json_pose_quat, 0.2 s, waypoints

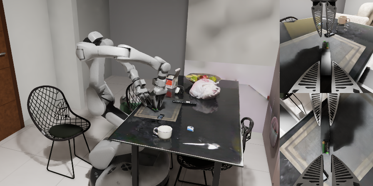R 480 55 59, -13 12 -98, 66 75 0, 25. L 374 139 20, 61 -55 -57, -67 -75 0, 35. Camera 962 -1668 813, -32 88 -34, 94 34 0
{"right": {"position": [0.480, 0.055, 0.059], "rotation": [0.082, -0.350, -0.933, -0.032], "gripper": 0.025}, "left": {"position": [0.374, 0.139, 0.020], "rotation": [0.164, 0.828, -0.316, 0.433], "gripper": 0.035}}

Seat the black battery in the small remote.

{"right": {"position": [0.478, 0.055, 0.057], "rotation": [0.096, -0.355, -0.929, -0.036], "gripper": 0.026}, "left": {"rotation": [0.164, 0.828, -0.316, 0.432], "gripper": 0.028}}
